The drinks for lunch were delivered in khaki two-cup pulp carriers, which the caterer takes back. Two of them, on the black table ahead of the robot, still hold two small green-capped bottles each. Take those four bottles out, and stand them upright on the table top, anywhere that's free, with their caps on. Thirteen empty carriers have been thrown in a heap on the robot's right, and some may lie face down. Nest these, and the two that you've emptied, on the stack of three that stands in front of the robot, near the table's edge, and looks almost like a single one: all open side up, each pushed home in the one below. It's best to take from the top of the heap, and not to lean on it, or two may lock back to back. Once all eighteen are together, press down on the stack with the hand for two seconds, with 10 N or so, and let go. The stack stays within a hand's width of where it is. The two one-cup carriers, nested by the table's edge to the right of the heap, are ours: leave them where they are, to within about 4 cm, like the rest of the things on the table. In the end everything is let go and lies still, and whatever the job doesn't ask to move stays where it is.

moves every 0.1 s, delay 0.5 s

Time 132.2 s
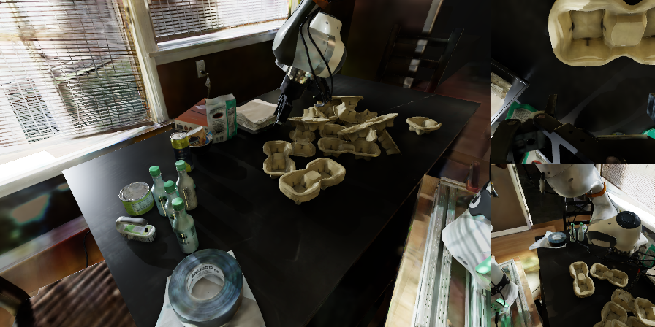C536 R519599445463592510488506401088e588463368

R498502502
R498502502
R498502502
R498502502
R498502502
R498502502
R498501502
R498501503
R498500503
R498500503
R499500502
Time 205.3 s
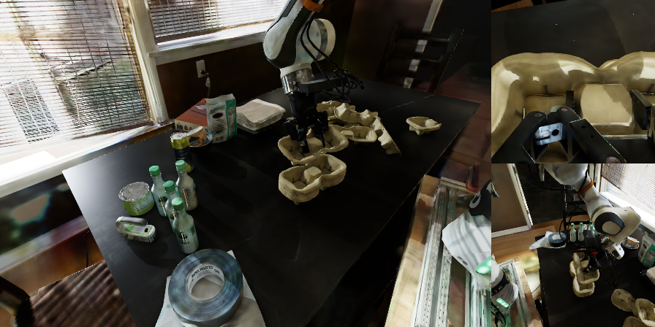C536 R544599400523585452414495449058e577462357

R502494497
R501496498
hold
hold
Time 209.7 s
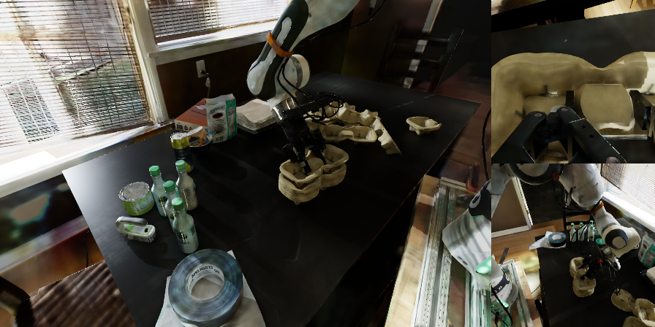C536 R547615396541567438416502446058e563481370

R495509498499501503490
R495510498499501503490
R495510499499502503490
R495508499499502503490
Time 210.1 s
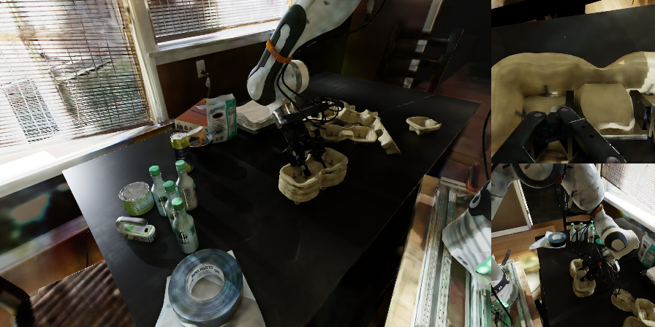C536 R547618396541567438416502446058e563483370

R494507499500502503490
R495507499500502502516
R495507499500502502516
R495507499500502502516
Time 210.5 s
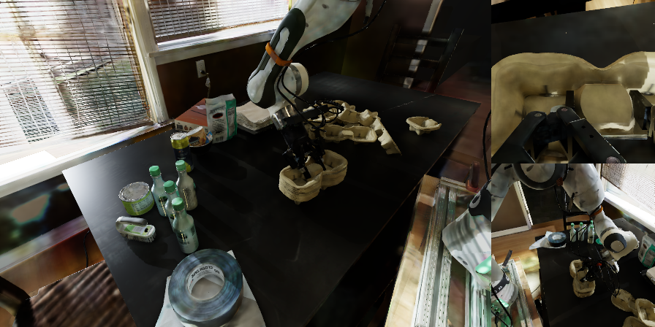C536 R547620396541567438416501446058e562483371

R495506499500502502509
R494503498
R495501499
R497500499
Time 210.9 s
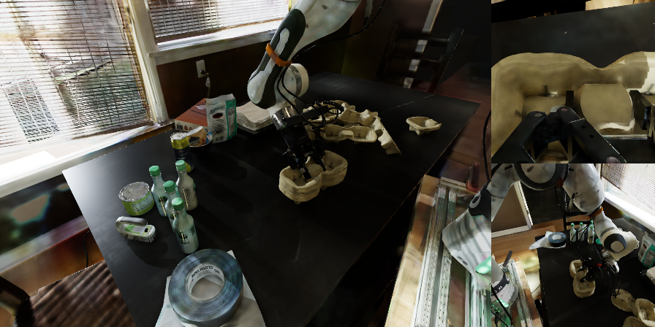C536 R547620396541567438416501446065e562484371

R498499499
hold
hold
hold
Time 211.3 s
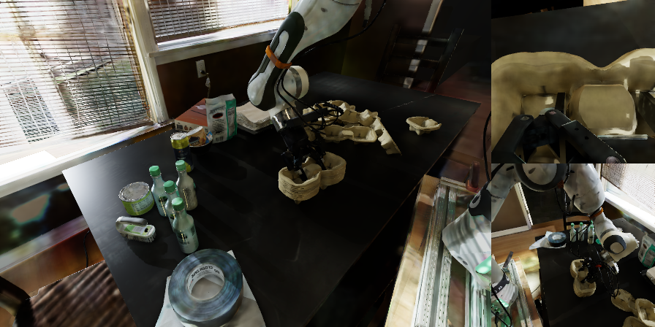C536 R547622396539568438415501447074e562485371

R499490502
R497480505
R496466512500498502500
R497453516500496504500
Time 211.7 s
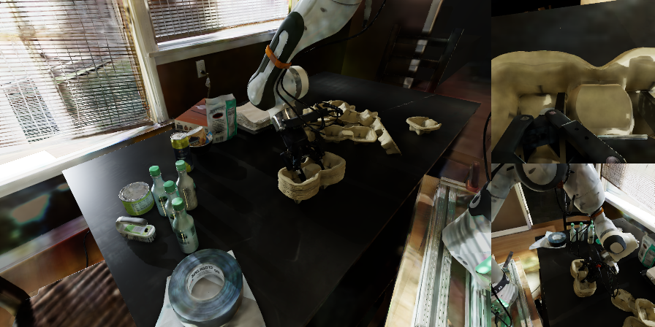C536 R546622396538568438415500447074e562484371

R502450523501490508478
R509453528502486512478
R517462533503482513482
R522471536504480514492
R525479538505478514500
R526484538506477513500
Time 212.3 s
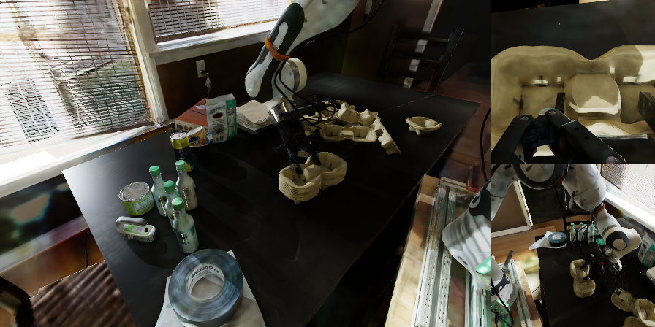C536 R543616399536570439416496446072e563482371

R526485537507477513500
R525484537507476512500
R525483537507476512500
R525482537507476511500
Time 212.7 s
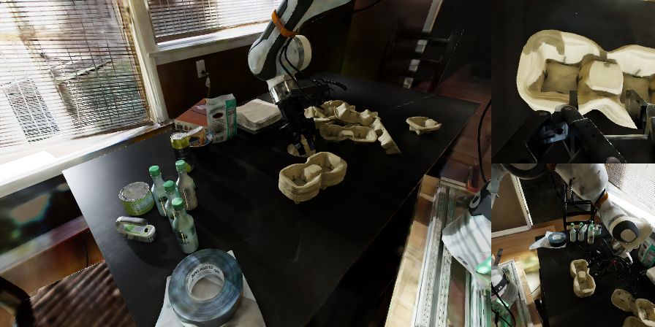C536 R544606413533579448429484431052e569475369

R525483538507475511500
R524483537507475510500
R524483537508474509500
R523484537508474508500
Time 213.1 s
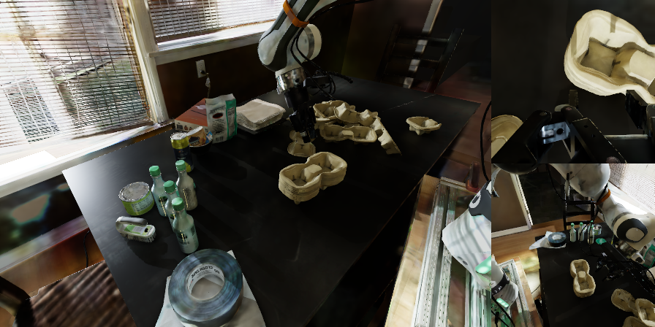C536 R548604426530587460449480417052e574472369

R522484536508474508500
R522484536508474507500
R522484536508473506500
R520484534508474505500
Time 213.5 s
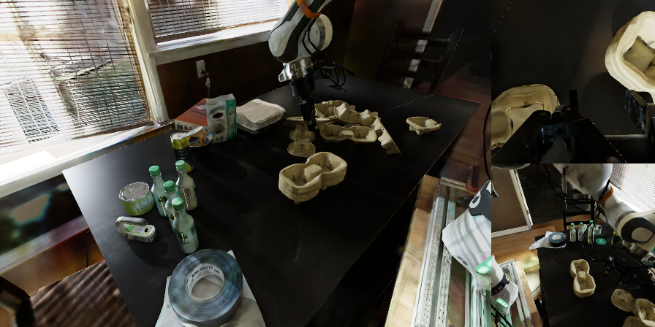C536 R553600440526593473472481406052e578469370

R516487521506480503500
R513488517506483502500
R511489514505484501500
R510490513505484501500
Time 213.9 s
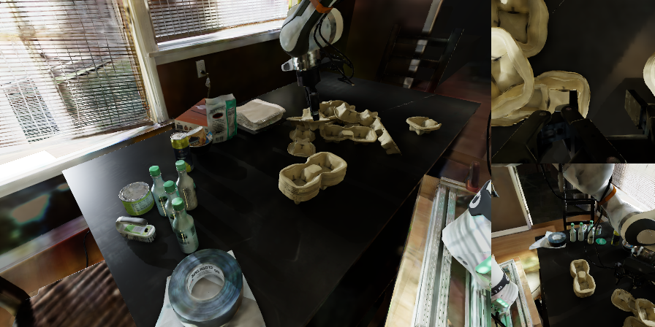C536 R557597454522597487498487401052e582468370

R510490511504486501500
R509491505503490500500
R508492503503491500500
R507492502503492500500
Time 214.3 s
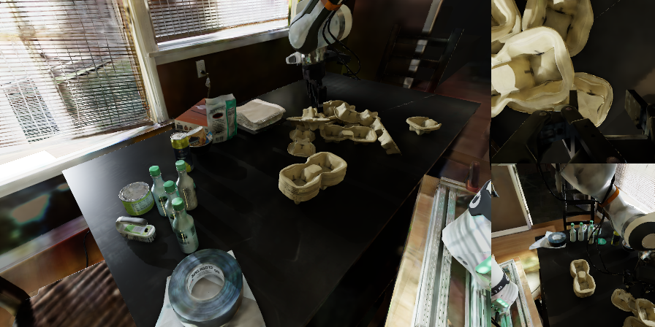C536 R560595464519598497515494401052e585467371

R506492502503492500500
R507492502503492499500
R507492502503492499500
R507492502503492499500
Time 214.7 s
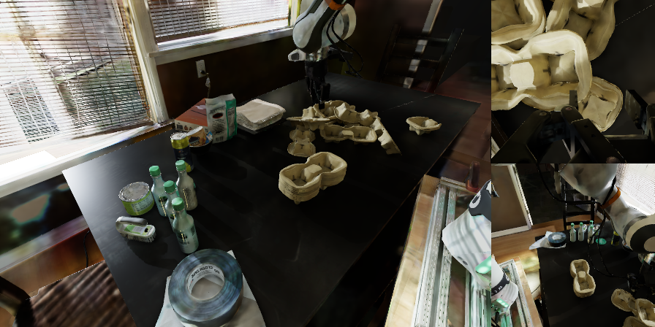C536 R562594468517599501525497403052e586467371

R506493499502493499500
R505494496501495499500
R504494494501496499500
R504494494501497499500
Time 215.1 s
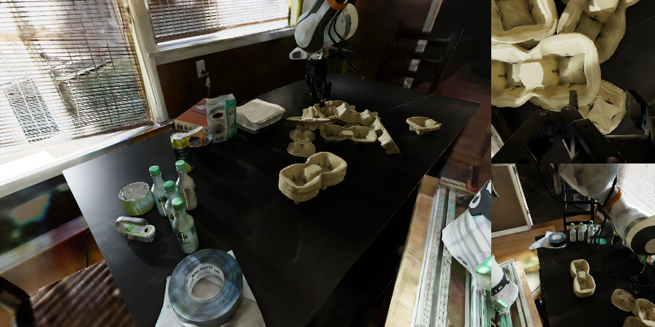C536 R563593471516599505530499405052e586467372

R504494494501497499500
R504494494501497499500
R504495494
R503496494
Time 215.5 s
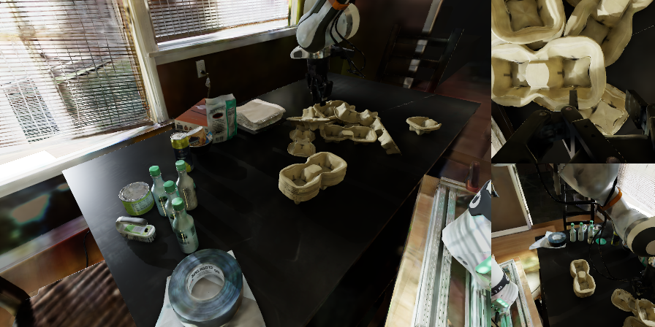C536 R563593472516599506533500406052e587467372

R502498496
R501499498
hold
hold
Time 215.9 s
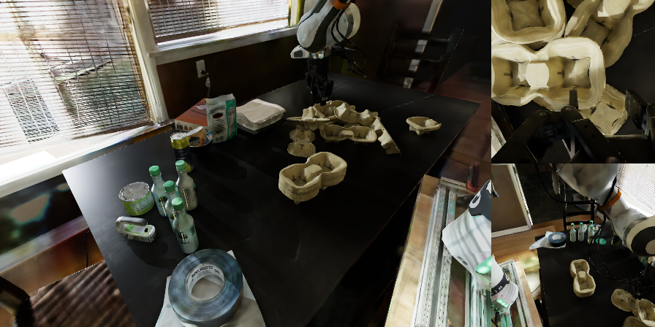C536 R564592472516598507535501406052e587466371

R499502502
R499502502
R499502502
R499501502
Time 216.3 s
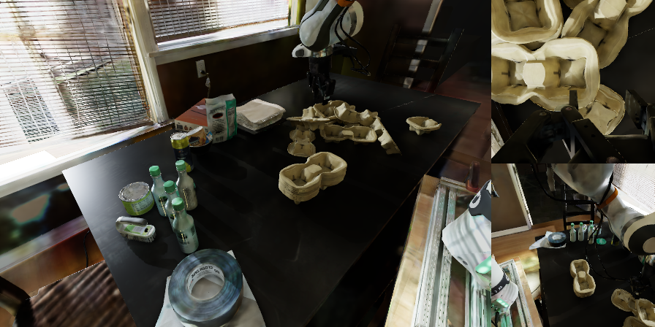C536 R564591470516598507536501407052e588465370

R499501502
R499501502
R499501502
R499501502
R499501502
R500501502
R500501502
R500501502
R500501502
R499501502
R500501502
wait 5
R501509500
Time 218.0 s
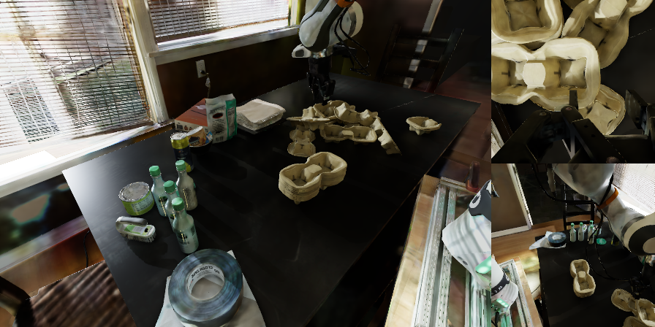C536 R564591471516598507536501407052e588465370

R502518501
R504532501501501501500
R506543502
R505537500
R505537499
R504534499
R503530500
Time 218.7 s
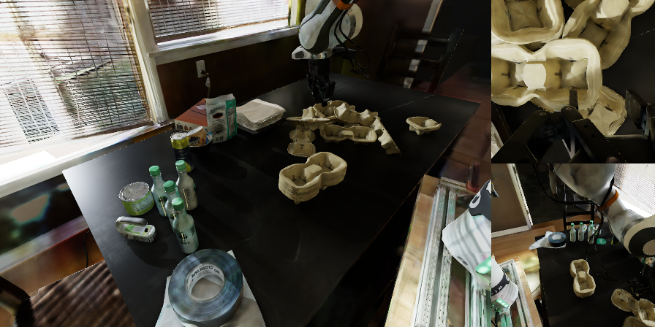C536 R564594471516598508536501407052e588466372

R503528501
R502524501
R502521502
R500514502
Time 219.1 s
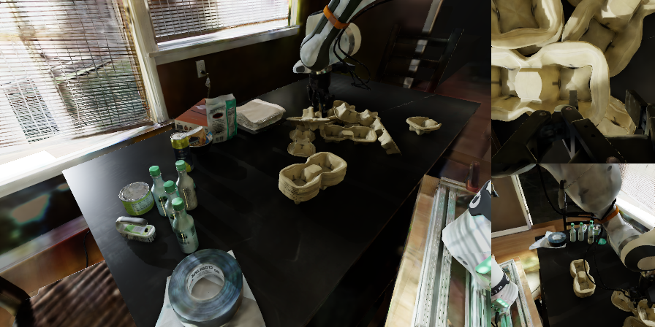C536 R567607472516598508536502407052e586472377

R499507502
R498502501
R497500501
R497499500500502501460
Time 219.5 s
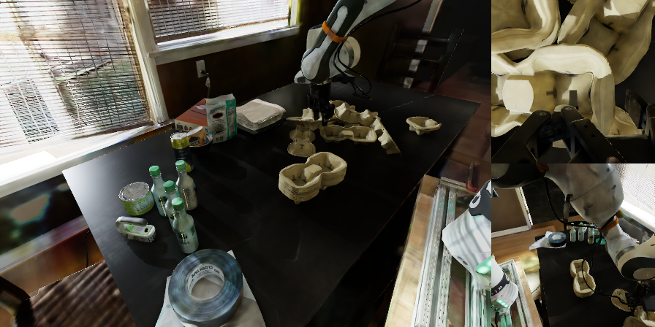C536 R568614472516598508536502407052e585475380

R497500499500502501460
R498501499499502501460
R499501498499501501462
R500501499499501500472
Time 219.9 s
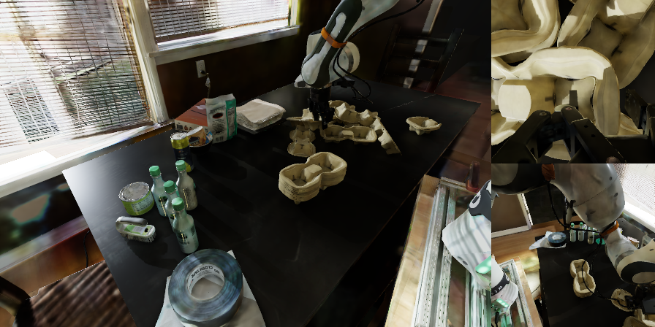C536 R569617473516598508536502407052e585477381

R500501499499500500481
R500501499500500500481
R500501499500500500481
R501492494
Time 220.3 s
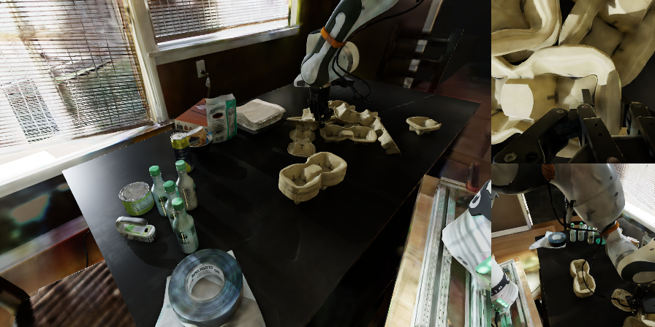C536 R568617473516598508535502406023e584477381

R502484489
R502472481
R503460474
R504449470
R505442467
R506440471
R507440475
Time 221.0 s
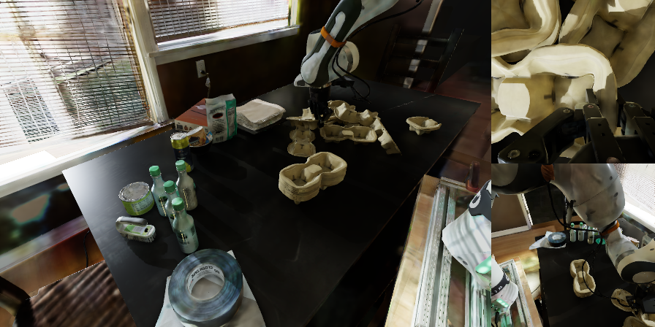C536 R568616473515598508534503406019e585476381

R508456479
R508473482
R509487484499499497490
R508495486499499497490
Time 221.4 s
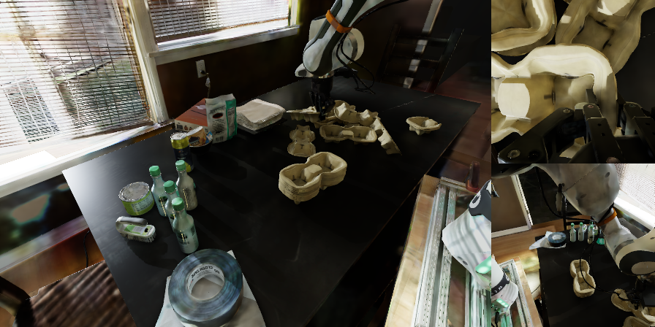C536 R567603469514599509534503406019e588469374

R508497488499499497490
R507496489499499497490
R506494491
R505493494
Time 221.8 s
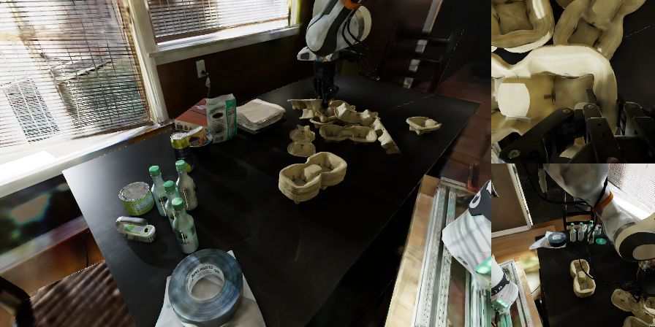C536 R567593467513599508533504406019e590463369

R503494497
R502496499
hold
hold
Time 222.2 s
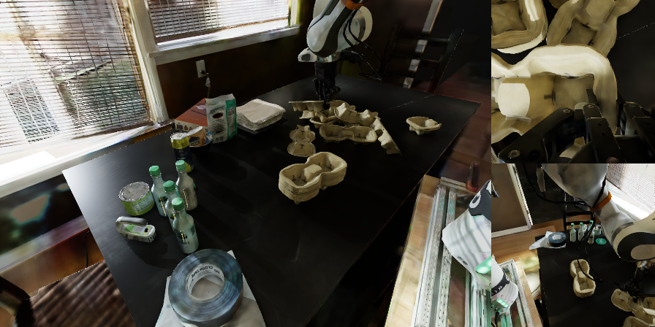C536 R568594465515599507534502406019e590462368

R499502501
R499502501
R499502502
R499502502
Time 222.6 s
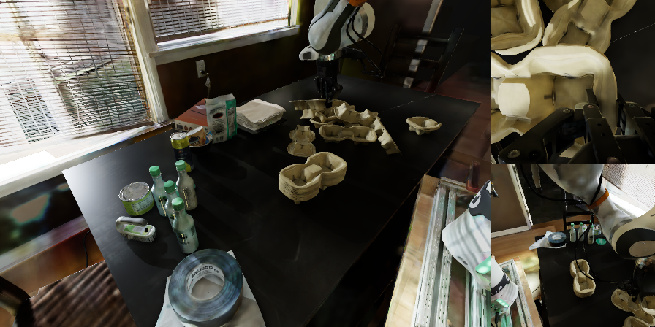C536 R569592464516598507534502406019e591461366

R499502502
R499502502
R499502502
R499502502
R499502502
R499502502
R499501502
R499501502
R499500502
R499500503
R499500503
R499500502
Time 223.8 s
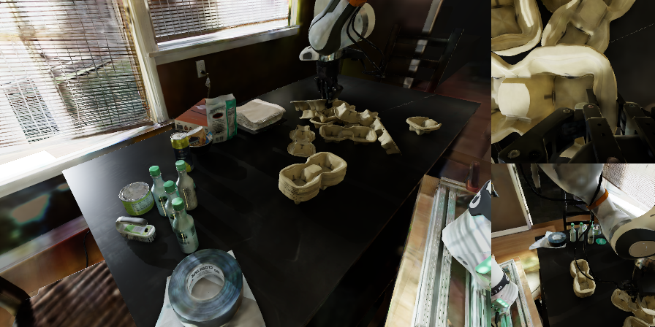C536 R569592463516598507534501406019e591461366

hold
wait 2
R492503494502501500490
R484507488503503500490
R474511479504505499490
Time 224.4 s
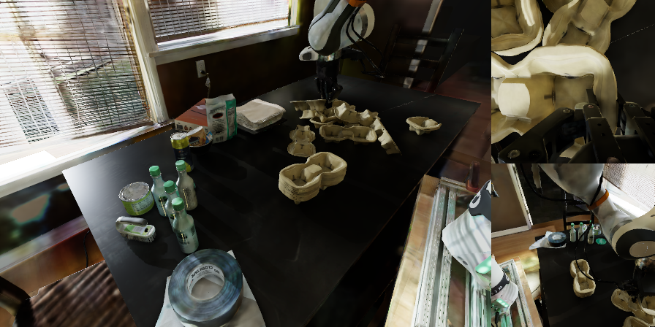C536 R569592464516598507534501406019e591461366

R468515472505506499490
R466517467506507499490
R478513475505505499490
R481512475505505499490
R481512476506506499490
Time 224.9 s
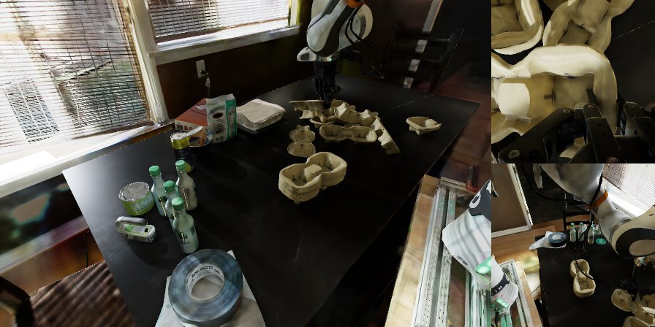C536 R565593462517598508531503405019e589462366

R477513473507508499490
R480511476505506500490
R478512474505506500490
R477513474506506500490
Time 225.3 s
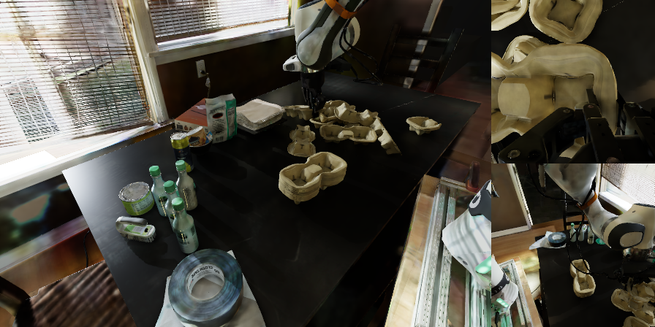C536 R555598455519598511526506404019e585462364

R475514472507507499490
R480512476505506500490
R479513475505506500490
R478513476506506500490
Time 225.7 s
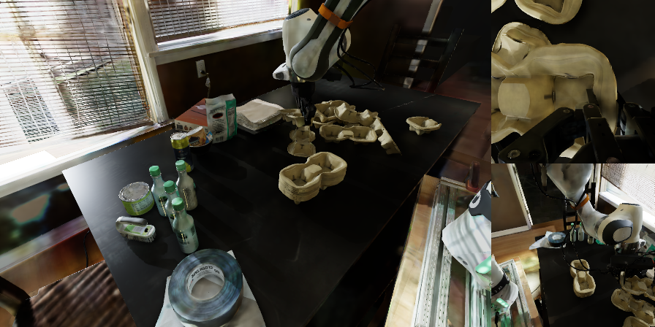C536 R547601448522597515520511403019e580463362

R475515474507507500490
R480513478505506500490
R478513477505506500490
R477513478506506500490
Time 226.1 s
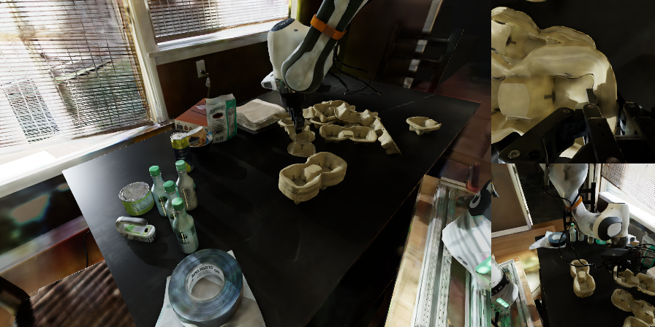C536 R537605440524595519513516402019e574464358

R473514477507507500490
R478511482506505500490
R476513482506506499490
R475513482507506499490
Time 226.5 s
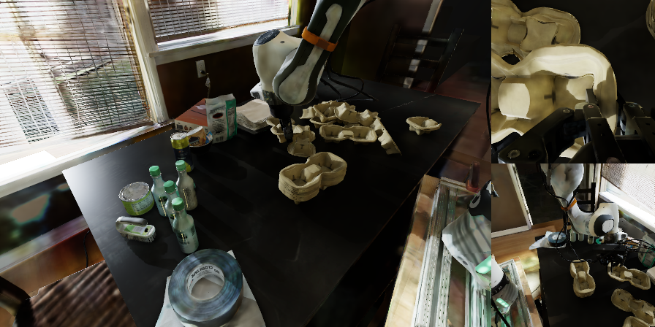C536 R530609433526594522507521402019e569466356

R472514481508507499490
R479512484506506498490
R480516484506506497490
R480519485506506497490
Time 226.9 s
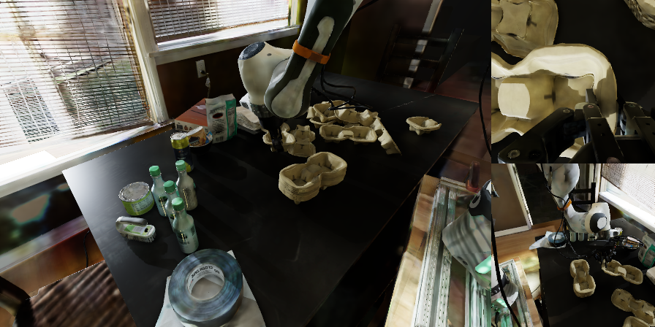C536 R520613424527593525500526404019e563469352

R486516491505505498490
R493522496503503498490
R500527502502502498490
R504527505
